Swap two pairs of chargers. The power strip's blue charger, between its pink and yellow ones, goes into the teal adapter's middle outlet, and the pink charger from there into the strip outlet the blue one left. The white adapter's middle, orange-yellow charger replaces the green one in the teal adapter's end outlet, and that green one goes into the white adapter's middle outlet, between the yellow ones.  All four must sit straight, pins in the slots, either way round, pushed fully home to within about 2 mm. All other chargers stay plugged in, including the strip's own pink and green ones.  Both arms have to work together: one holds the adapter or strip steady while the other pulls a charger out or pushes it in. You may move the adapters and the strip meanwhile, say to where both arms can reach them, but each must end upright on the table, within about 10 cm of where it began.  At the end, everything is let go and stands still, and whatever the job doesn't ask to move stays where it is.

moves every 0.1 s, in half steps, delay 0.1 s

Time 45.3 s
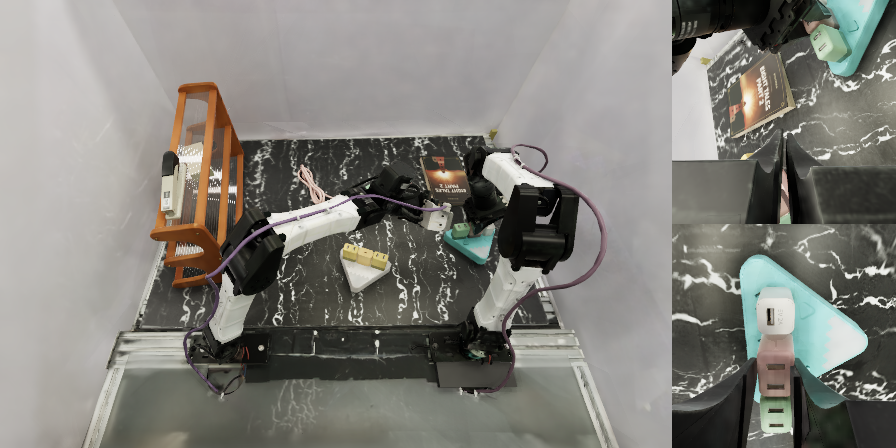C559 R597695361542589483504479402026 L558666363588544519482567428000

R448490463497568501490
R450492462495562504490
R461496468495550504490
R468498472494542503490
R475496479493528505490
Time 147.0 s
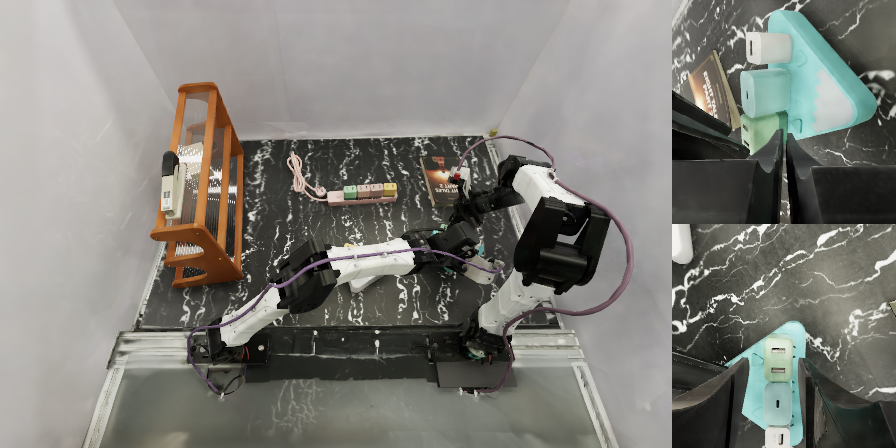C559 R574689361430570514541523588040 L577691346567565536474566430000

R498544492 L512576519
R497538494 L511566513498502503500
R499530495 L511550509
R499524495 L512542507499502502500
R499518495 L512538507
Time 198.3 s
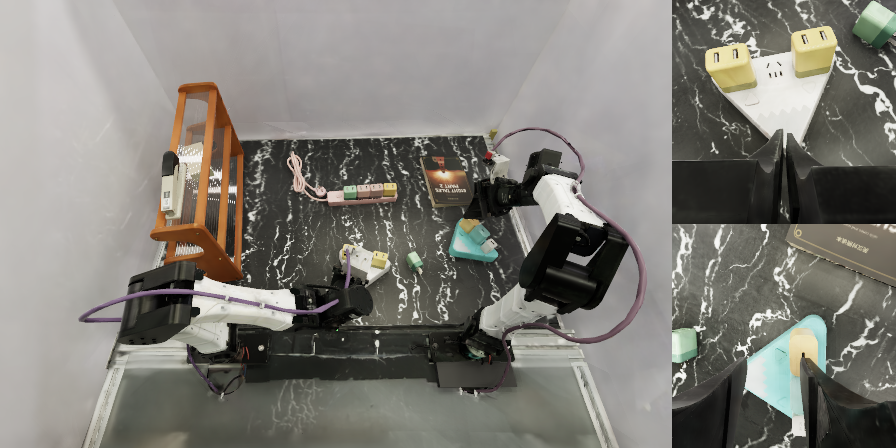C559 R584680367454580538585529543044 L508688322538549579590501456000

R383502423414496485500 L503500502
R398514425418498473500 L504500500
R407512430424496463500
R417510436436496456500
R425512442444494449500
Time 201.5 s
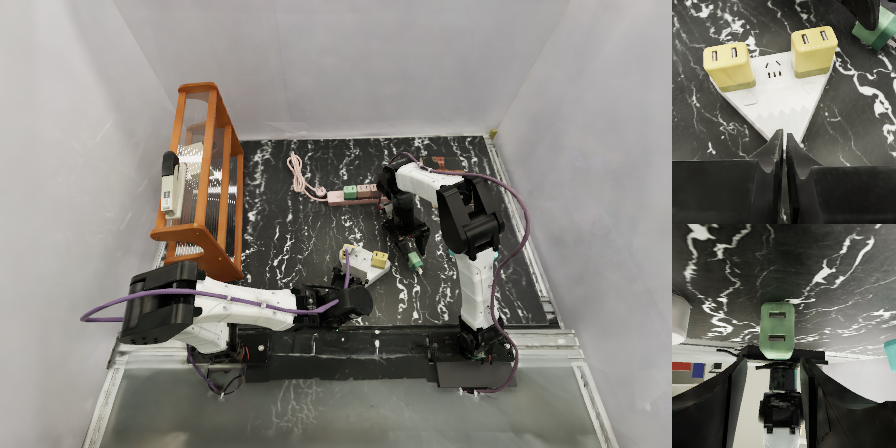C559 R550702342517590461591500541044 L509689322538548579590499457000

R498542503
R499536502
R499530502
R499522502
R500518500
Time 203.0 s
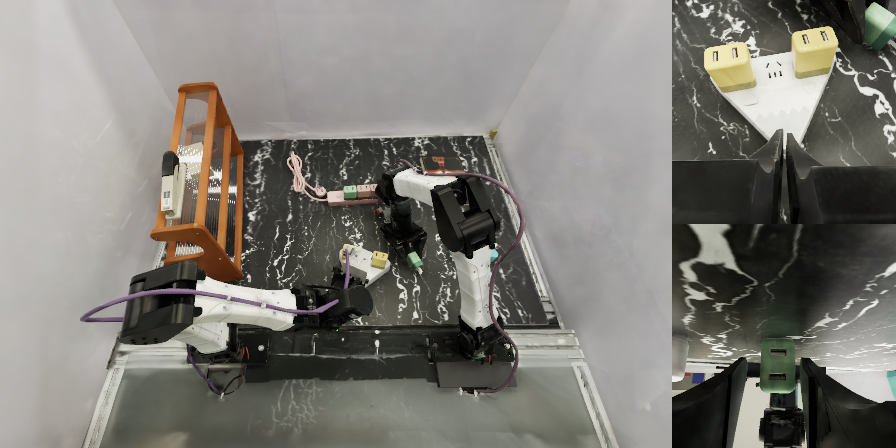C559 R550708343517591462591500541044 L509689323538548579590499457000

R502500501500500500460
R502500501500500500460
R502500501500500500468
R502500501500500500475
R502500501500500500474
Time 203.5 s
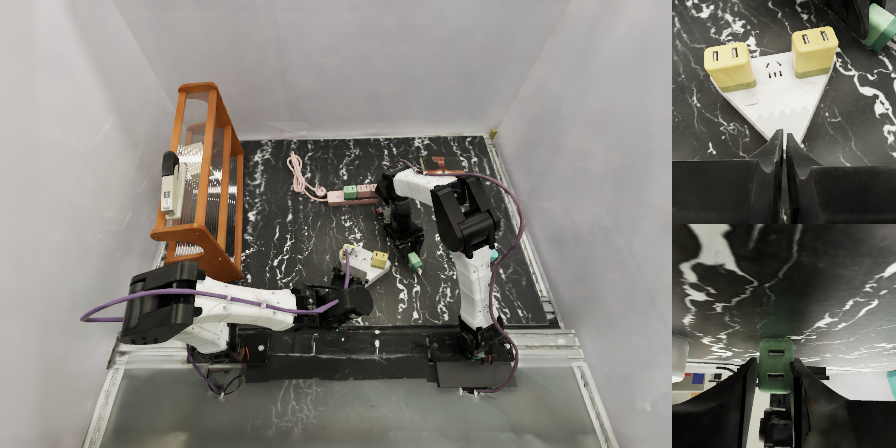C559 R550708343517591462591500541026 L509689323538548579590499457000

R502500501500500500474
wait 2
R502494501
R502490501
R502476501
R502464501
R502448501
R501434503
R499428506
R500426504
R501436503
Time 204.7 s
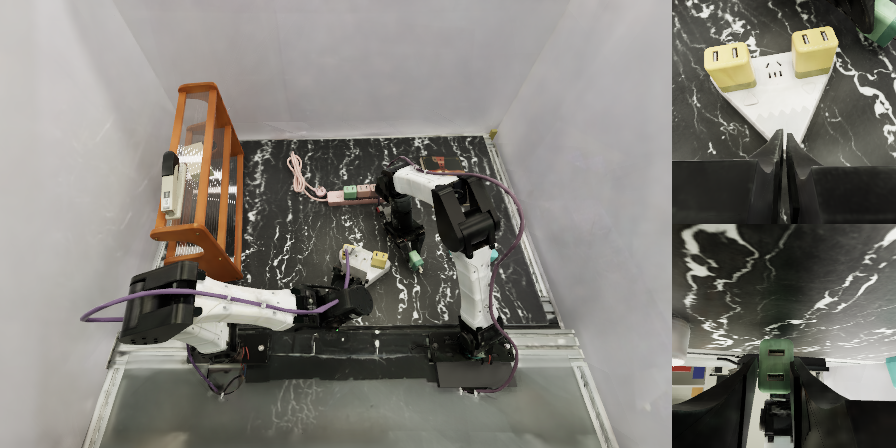C559 R550704343518590460591500541026 L509689323538548579590499457000

R501446503
R501458503
R500464504505498503490
R499466506507500504490
R499466506507500504490
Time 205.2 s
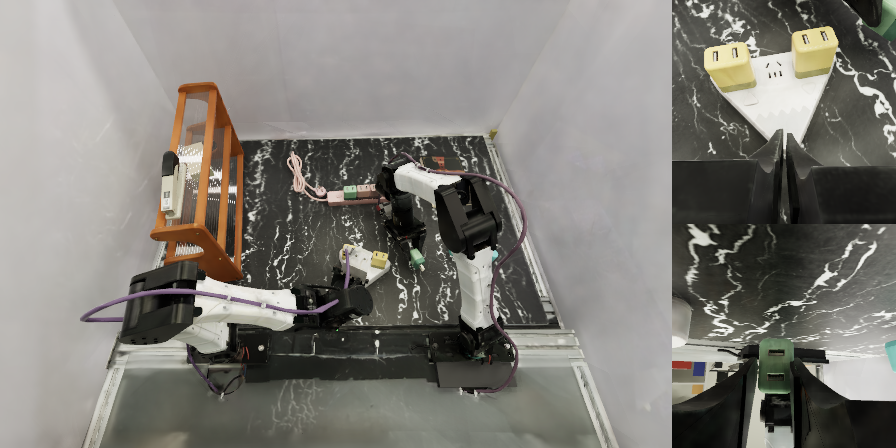C559 R550701342518589459591500541026 L509689323538548579590499457000

R499468506507500504490
R497476505
R499490502
hold
R501506498
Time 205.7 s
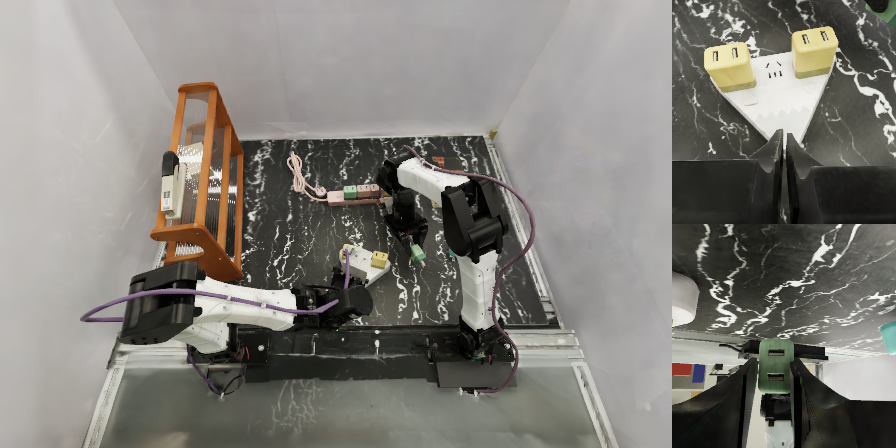C559 R550696343517591462591500541026 L509689323538548579590499457000

R501508498
R500508500
R500506500
R501506498
R500506500
R500506500
R501506498
R501506498
R500484496501500503490
R499460490501500505490
R493430484510500515490
R484402479519500527490
R463408488531500546490
R445432496539498560490
R430466505541494568490
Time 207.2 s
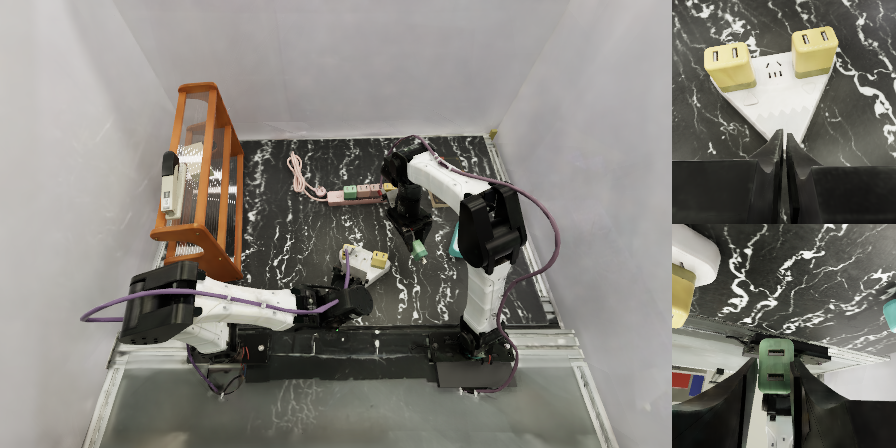C559 R547684341503597474590509542026 L509689323538548579590499457000

R418488526546492573490
R410484540553488577490
R405470549558486580490
R404452550562482580490
R404440550567478580490
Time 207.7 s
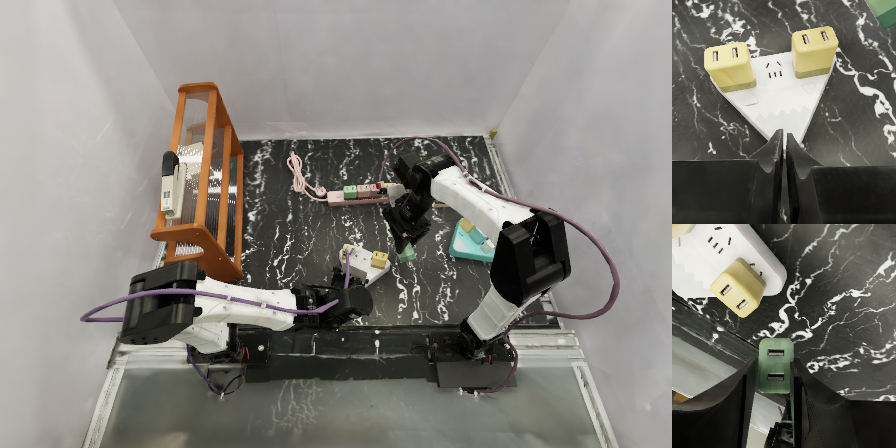C559 R536682341467594495580531551026 L509689323538548579590499457000

R409428545568472579490
R412420539569470577490
R418414533570466575490
R421414528572466572490
R428428525568466565490
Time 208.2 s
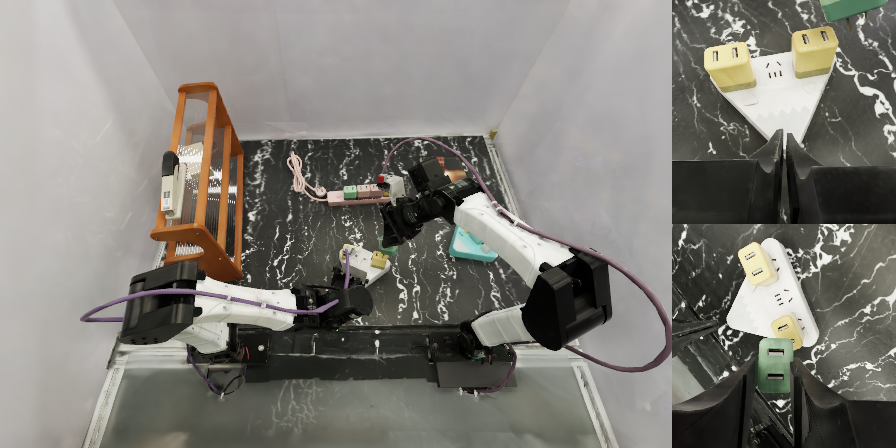C559 R526674342434573515558537572026 L509689323538548579590499457000

R432442525565466559490
R436466527559470550490
R440488528553472545490
R448496525544478535490
R455494525540482530490
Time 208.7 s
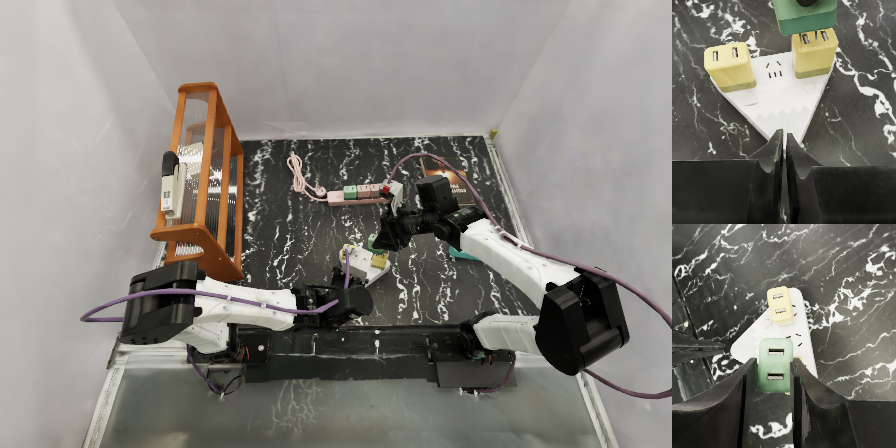C559 R519678343418553520541531586026 L509689323538548579590499457000

R462482526532486525490
R467474520527488521490
R473470514520490517490
R478472510517492515490
R480476507514492513490
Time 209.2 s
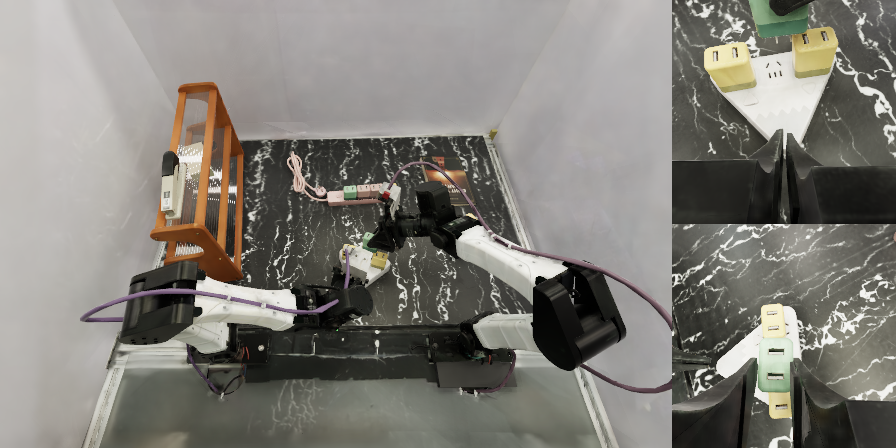C559 R517678345415547522537526589026 L509689323538548579590499457000

R481478505514492513490
R484478504513492510490
R488482505509496508490
R492486507507498504490
R496492507
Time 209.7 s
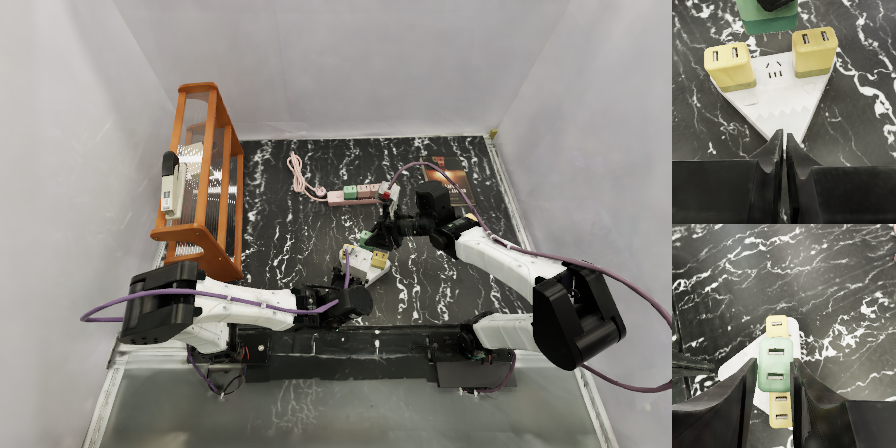C559 R515676345412542521533523592026 L509689323538548579590499457000

R498496503
hold
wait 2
R501508498500498500490 L506510506500496500500
R500518496500496500490 L512520511500492500500
R500526493500492500490 L514532520500492500500
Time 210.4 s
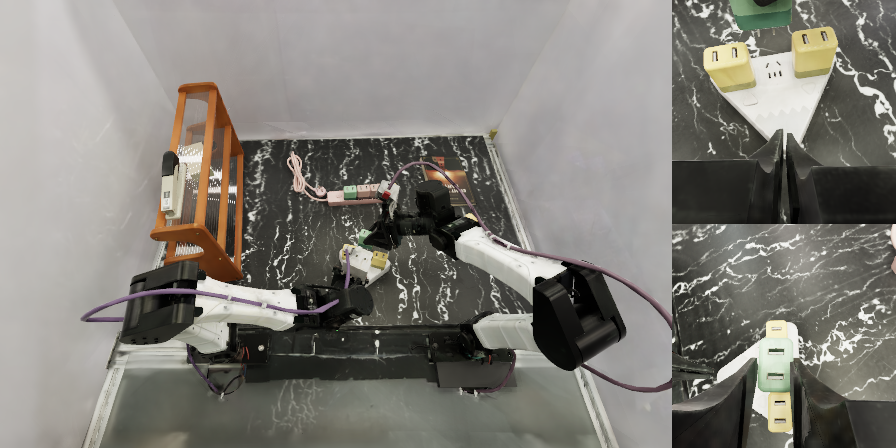C559 R514675346411541521532522592026 L509690323537549579590501457000

R500532488500490500490 L513536526499494497500
R500530488500492500490 L512526530500496493500
R501524491 L512520530502496489500
R500520493 L511520520500500493500
R499518495 L507524511
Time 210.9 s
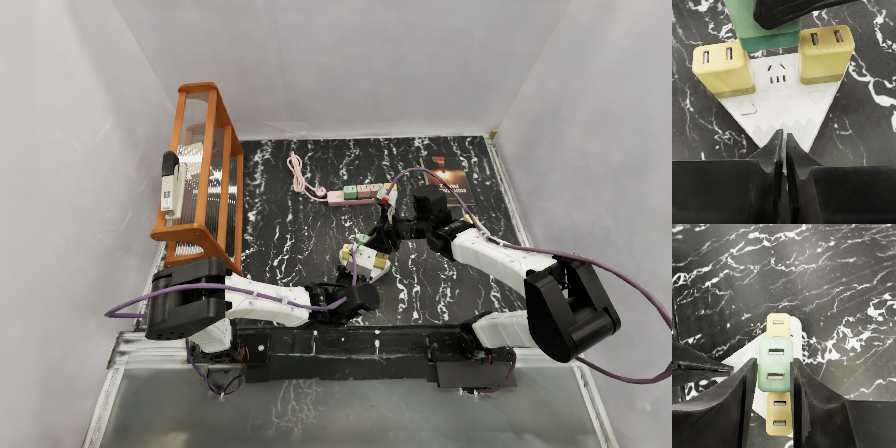C559 R514680344411541518529523593026 L511696327533549581592501461000

R500522493 L500524504497504501500
R500522493 L496522500497504501500
R500528493 L494518499496504502500
R500528493 L492516498
R497528494 L491516499
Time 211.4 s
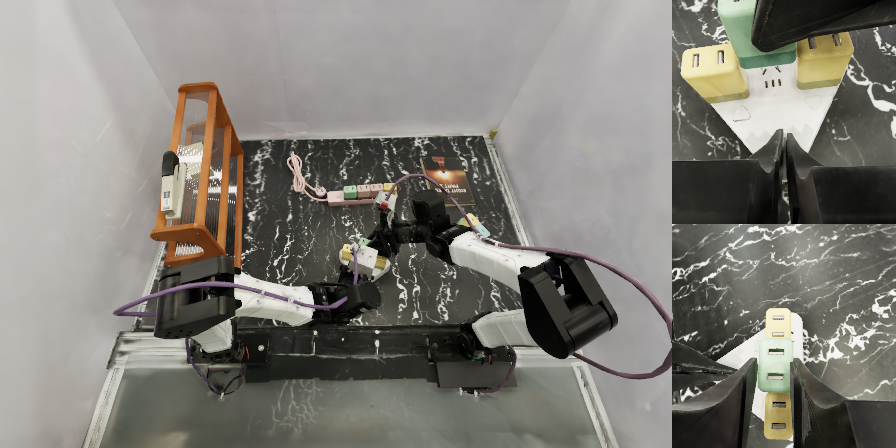C559 R514684343411541517529523593026 L512697327534549580592500461000

R499526495 L491516499
R498520496 L491516499
R501516498 L491516499
R501510498 L491516499
R500508500 L489514498
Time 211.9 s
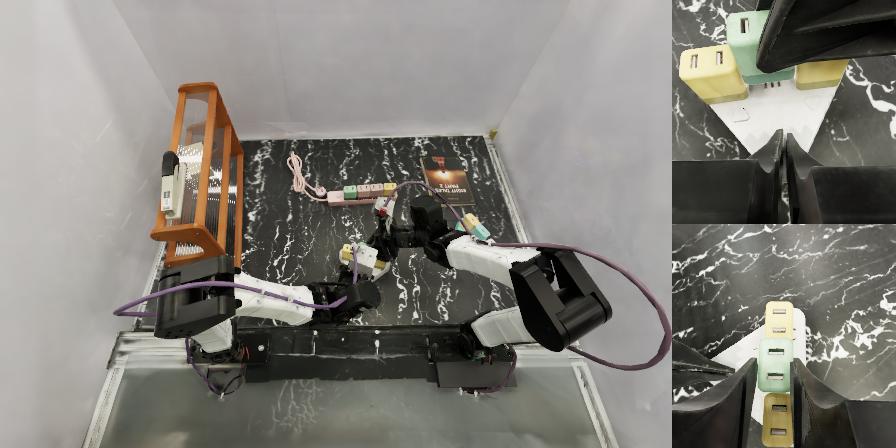C559 R513688342410541517528522593026 L512697328535549580592499461000

R501508498 L490514497
R501508498 L491514495497502505500
R504508498 L490514494497502505500
R504508498 L490514494496502507500
R504508498 L489512496498502508500
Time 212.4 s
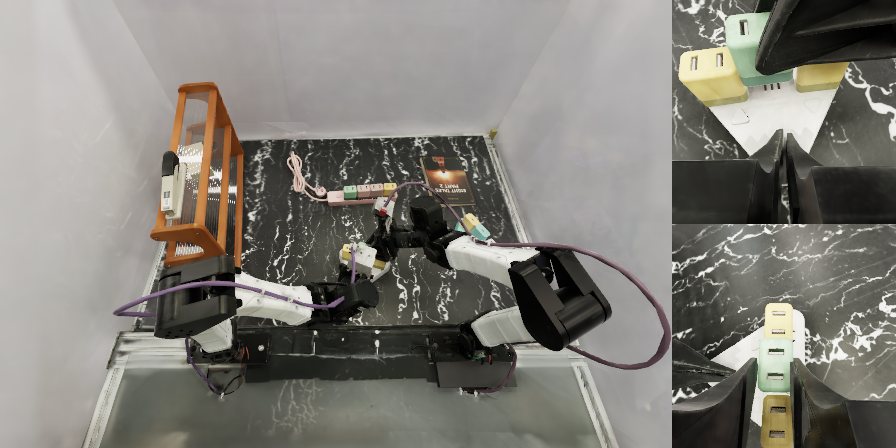C559 R513688342410540517527522594026 L512697328536548580592498460000

R503506499 L489512496498502508500
L489512496498502508500
L489512496498502508500
L489512496498502508500
L489512496498502508500
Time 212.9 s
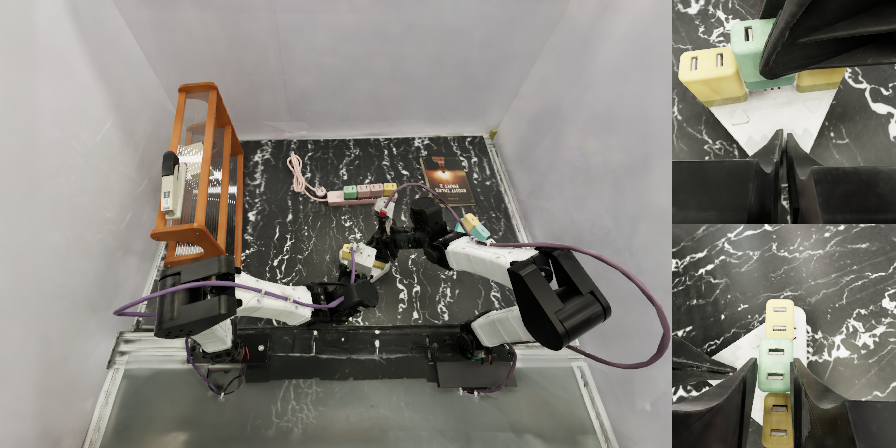C559 R513688342410541517527522593026 L512697328536548580592498460000

L490510497499500506500
L492508498
L492508498
L492508498
L492508498
L492508498
L492508498
L492508498
L492508498
L492508498
L492508498
R500500500500498500490 L492508498
R500502500500496500490 L492508498
R500504500 L492508498
R498504499 L492508498
R498502499 L492508498
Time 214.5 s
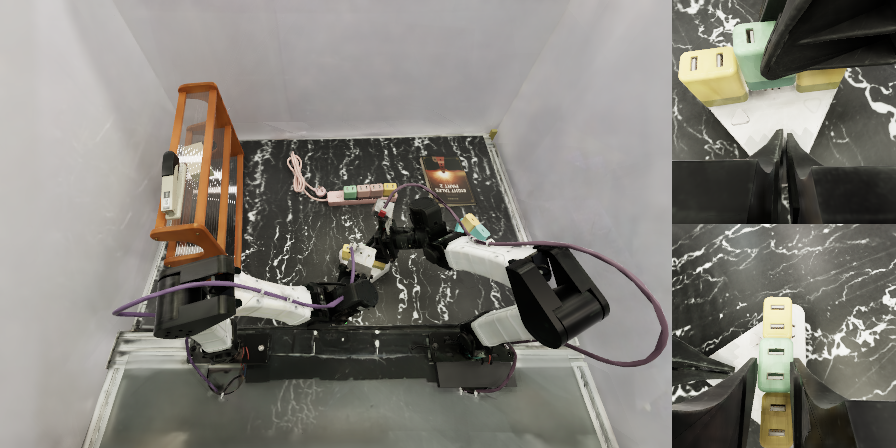C559 R514690342411542517528523593026 L512697328536548580592498460000

R497502498 L492508498
R498504499 L492508498
R497506498 L492508498
R498510496 L492508498
R499512495 L492508498
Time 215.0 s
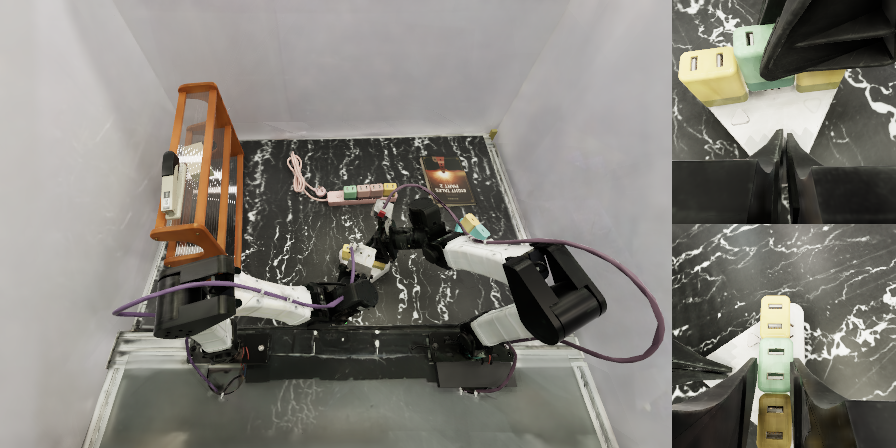C559 R513691342411542517528523593026 L512697328536548580592498460000

R501516491 L492508498
R502518489500496500490 L492508498
R501512491 L492508498
R501512491 L492508498
R502510492 L492508498
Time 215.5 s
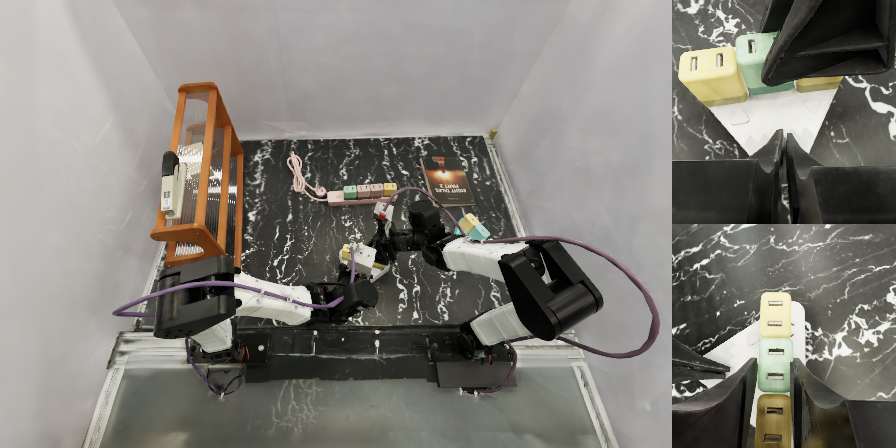C559 R513692342410541516527523593026 L512697328536548580592498460000

R502510492 L492508498
R502512492 L492508498
R502510492 L492508498
R502510492 L492508498
R502510492 L494508499
R502510492 L494508499
R502510492 L494508499
R502510492 L495508497
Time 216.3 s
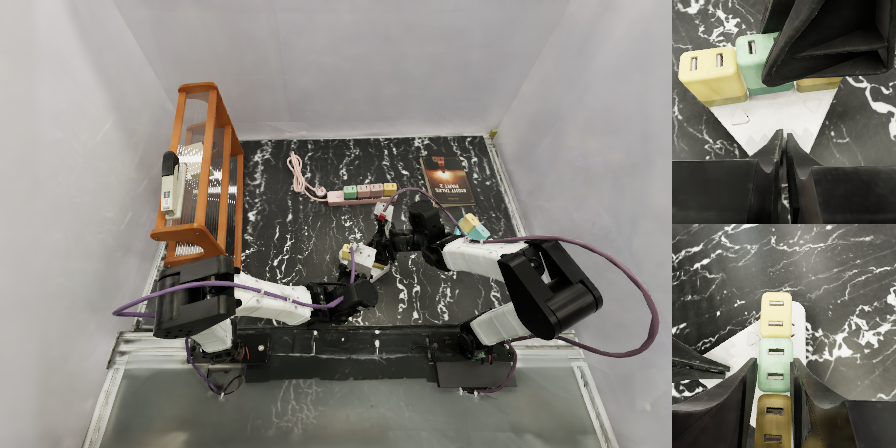C559 R513692342410540516526522594026 L512697328536548580592498460000

R504510493 L495508497
R503510495 L494508499
R503510495495500497490 L494508499
R503508495495502497490 L495508497
R503508495495502497490 L495508497
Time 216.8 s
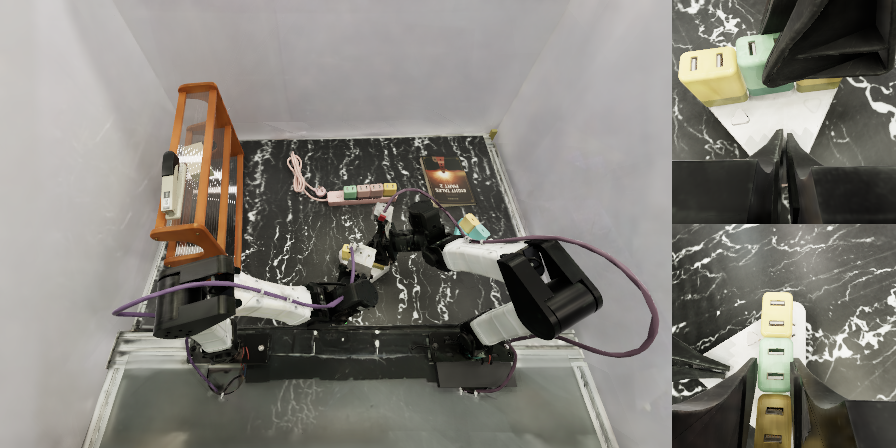C559 R513692342410540516526522594026 L512697328536548580592498460000

R503508495495502497490 L495508497
R503508495495502497490 L495508497
R503508495495502497490 L494508499
R503508495495502497490 L495508497
R503508495495502497490 L495508497
R503508495495502497490 L494508499
R504520489491502495490 L490512497499500506500
R507532483488500493490 L487514495498500508500
R513546473482502487490 L487518495497502510500
R518560464477502484490 L485520494497502510500
R523568456472502481490 L485522494496502511500
R530574448466502478490 L485524494496502511500
R536588438461504475490 L484526491496502511500
R541598429457504470490 L483528490495502513500
R547604419452504467490 L483530490495502513500
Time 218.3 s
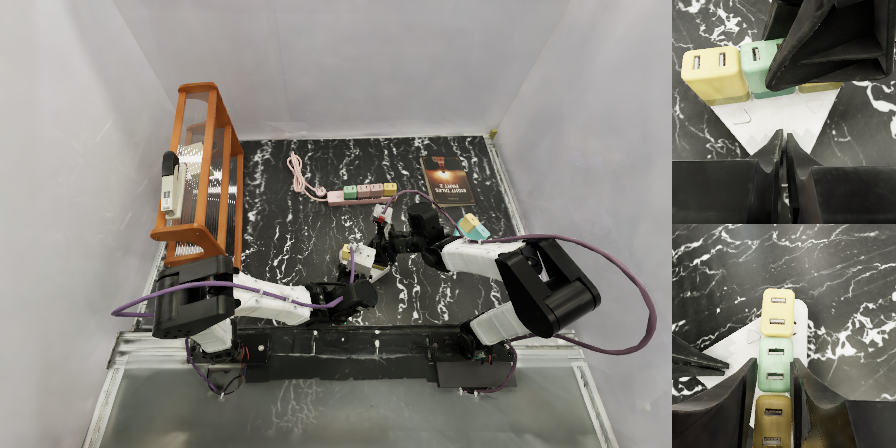C559 R513693341410541515526522594026 L512697328536548580592499460000

R555616409445506463490 L481534489494502515500
R562628397441506459490 L478536490494504515500
R569638385434506455490 L478538487493504517500
R575648375430506450490 L478540487493504517500
R581656364424506447490 L476542486492504518500
R581656364424506447490 L476542486492504518500
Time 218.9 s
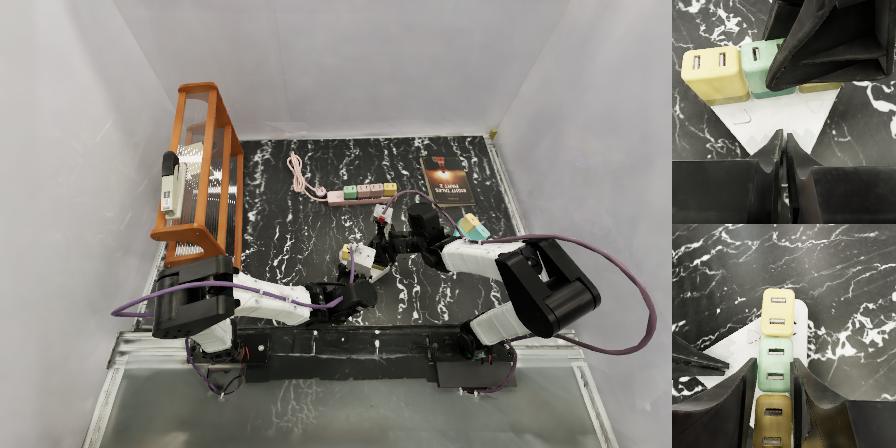C559 R513693341410541515526522594026 L512697328536548580591499460000

R583656365424506447490 L476542486492504518500
R563626396439506458490 L479536488493504517500
R545596427455504469490 L483530490495502513500
R528564452470502480490 L485524494496502511500
R513532478484500491490 L489518496497500510500
R505510491495500497490 L496504500501500503500
R494488506503498502490 L504488505504498498500
R497498501 L504490505
L504490505
L504490505
L504490505
L505490503
L505490503
L505490503
L505490503
L505490503
L505492503
L505492503
L505492503
L505492503
R499502502500500500519 L503480502
R499502502500500500519 L502468501501500498500
R499502502500500500518 L502456497
R494480515509500505500 L502446492
R490448529516500509500 L509422484500500488500
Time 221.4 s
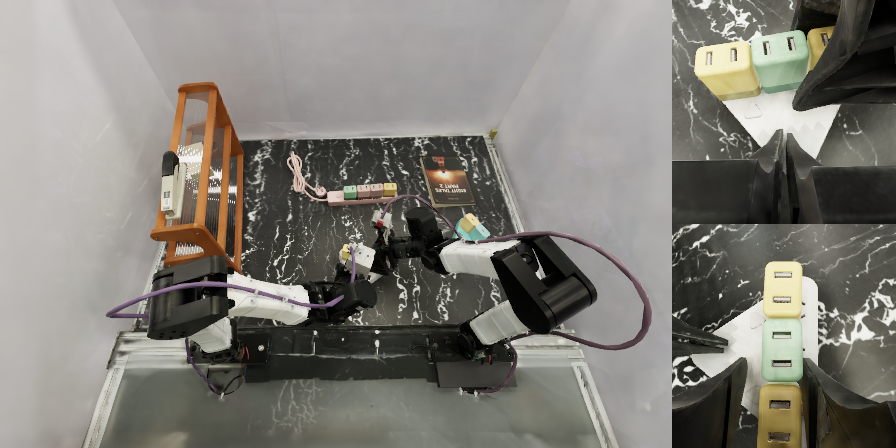C559 R514698338412545512527528592044 L507697327532552579591506460000

R491434532516500509500 L514400480501498482500
R492410537516500509500 L517376498501494470500
R493388544517500510500 L519364518502490462500
R496358558522508510500 L511370541502486457500
R504342565521514508500 L507382552500484456500
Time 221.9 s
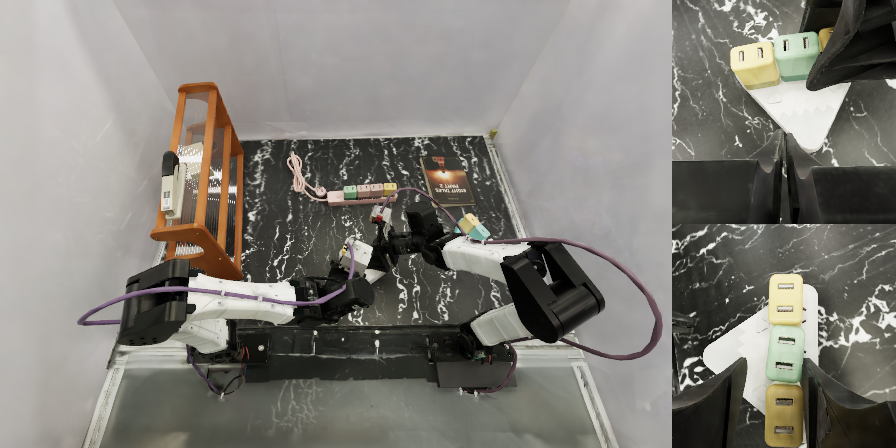C559 R514690340412546513528528592044 L503685326530554579591508460000

R516348565520528505500 L508394553499486458500
R523358564518538501500 L513400549502488457500
R530380557513544501500 L523406541504492458500
R533390554513546501500 L525410537505494459500
R528402551514540504500 L529412533507494460500
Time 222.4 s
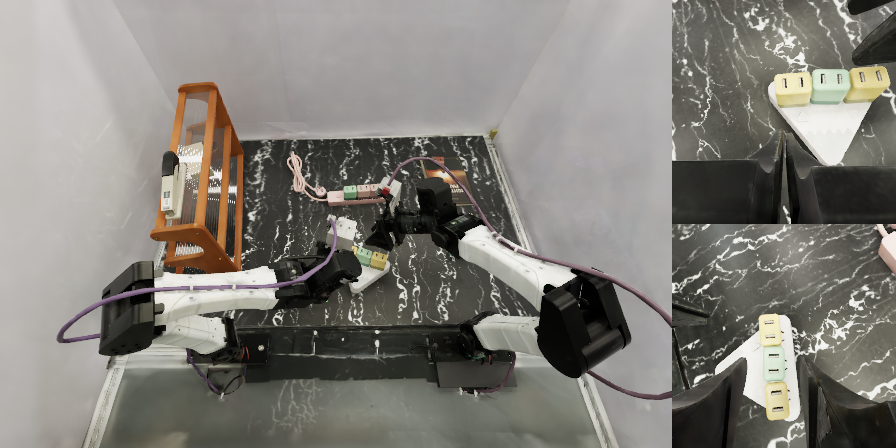C559 R517672347418548530545522587044 L497678333526555579595501467000

R524406546515536506500 L532412532509496461500
R516420540516524509500 L535418527510496462500
R508428535517516510500 L538422522512498463500
R504434530519510511500 L539426520511498465500
R499434530519506511500 L540426519511498465500
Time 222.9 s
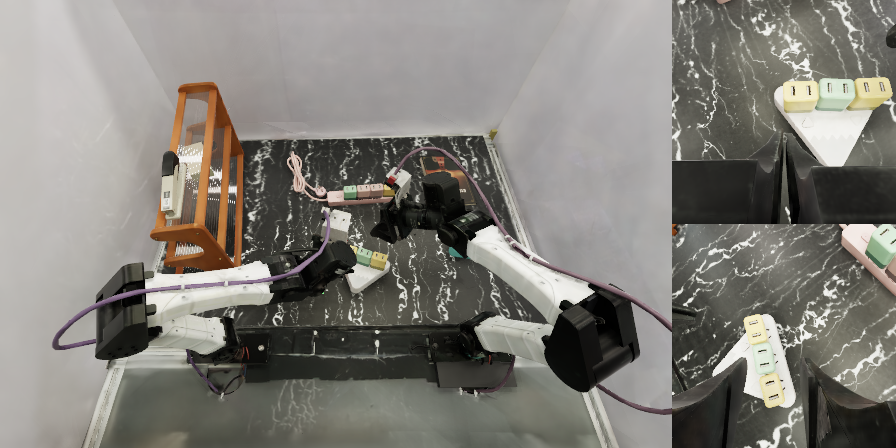C559 R521669350424551540556521580044 L496676335526556579595499469000

R496430528521504512500 L540428519511498465500
R496430528521504512500 L542426520511498465500
R495434525521504512500 L539430520513498466500
R496452519517502510500 L534444517510498471500
R495474513510500506500 L528464512509498477500
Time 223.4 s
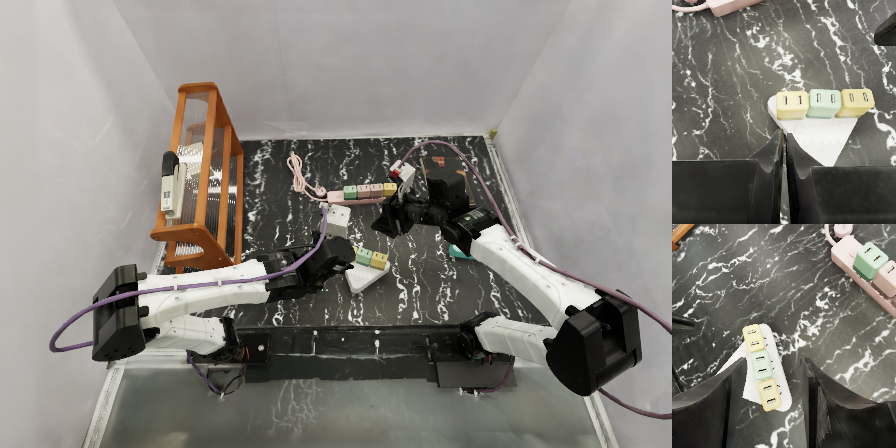C559 R521661352423545545557518580044 L498670336530551580595492469000

R497492510 L523480509505500484500
R497500505 L518488506504500489500
R497504501 L511492504502500492500
R498508499 L506498501
R498508499 L502504501
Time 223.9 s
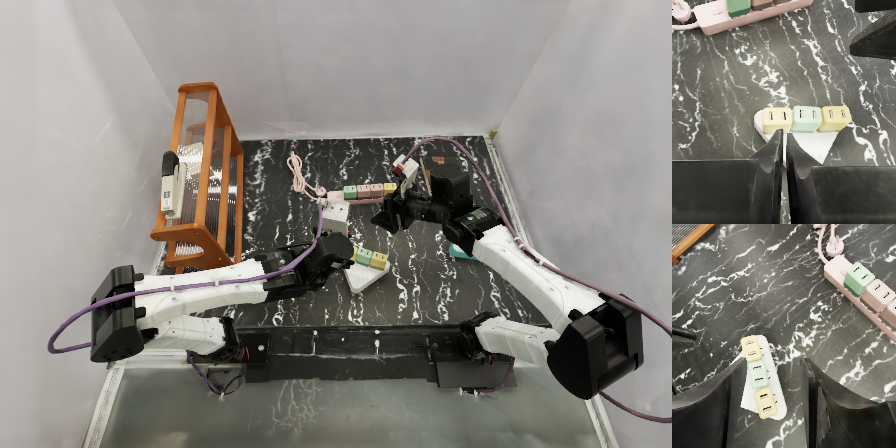C559 R521659354422542547557517580044 L501666337534547582594486469000

R498508499 L498506499
R499506497 L497508498
R499502497 L497508498
L497508498
L497508498
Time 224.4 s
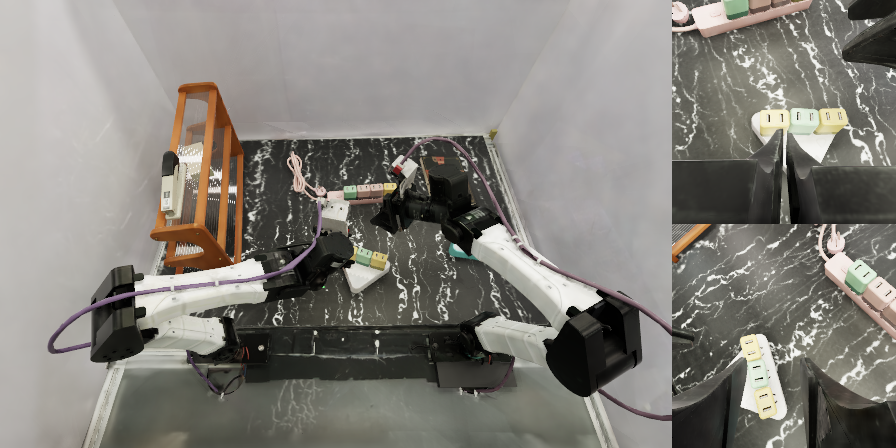C559 R521660354422543546557517580044 L502666337534546582594485469000

L497508498
L497508498
L497508498
L497508498
L497508498
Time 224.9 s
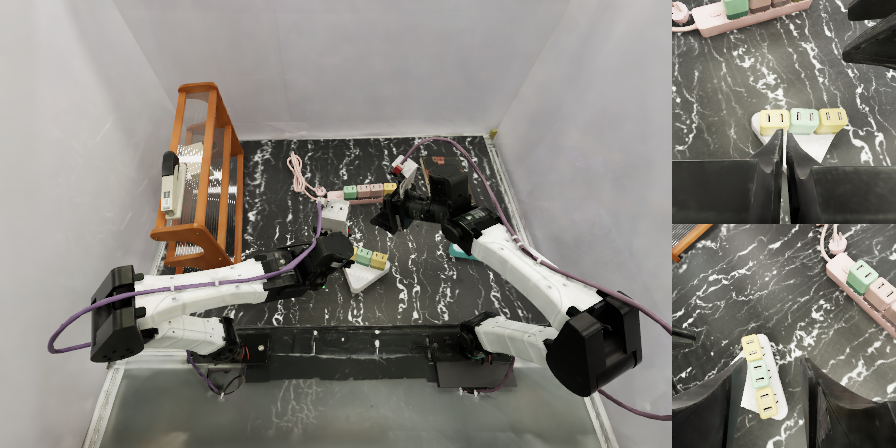C559 R520660353422543546557517580044 L502666337534546582594485469000

L497508498
L497508498
L497508498
L497508498
L498508499
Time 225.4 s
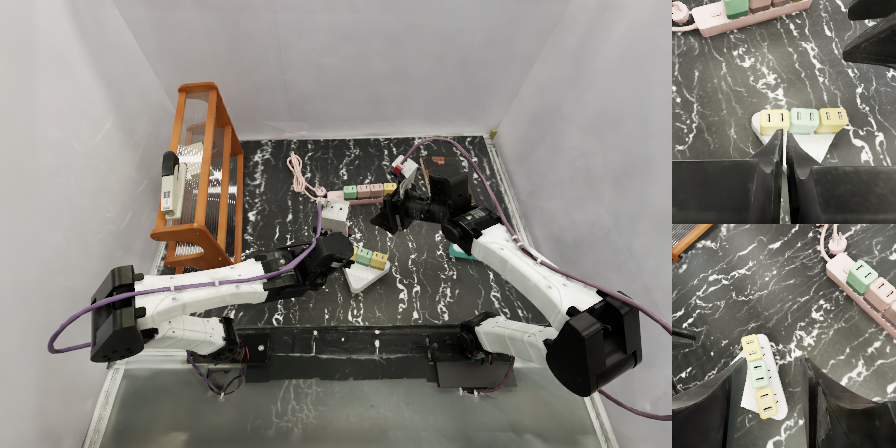C559 R520660353422543546557517580044 L502666337534546582594486469000

L498506499
L498506499
L498506499
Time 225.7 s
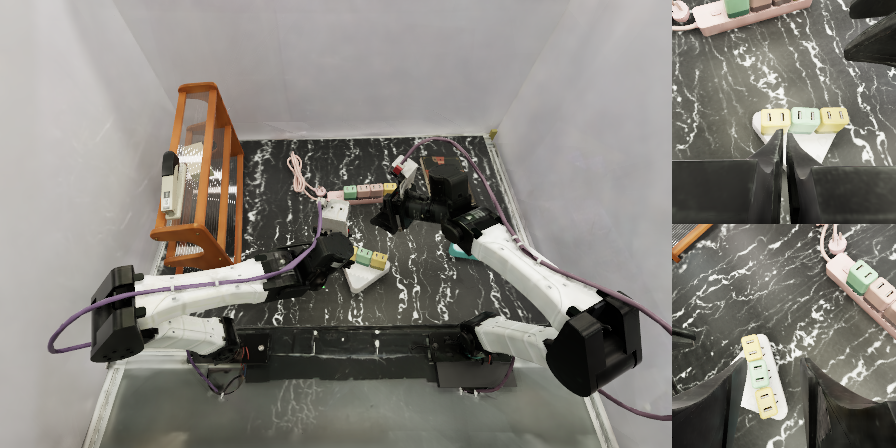C559 R520660353422543546557517580044 L501666337534547582594486469000

done
